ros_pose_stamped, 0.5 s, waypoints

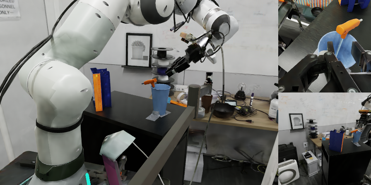R 541 -186 201, -30 73 -62, 93 35 -3, 34. Camera -419 -347 455, 90 28 -34, 30 -95 0
pose: {position: {x: 0.5414, y: -0.1859, z: 0.2009}, orientation: {x: -0.517, y: -0.737, z: -0.236, w: 0.367}}
gripper: {position: 0.0343}

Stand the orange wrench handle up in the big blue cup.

pose: {position: {x: 0.5431, y: -0.1869, z: 0.1998}, orientation: {x: -0.517, y: -0.735, z: -0.240, w: 0.368}}
gripper: {position: 0.0341}
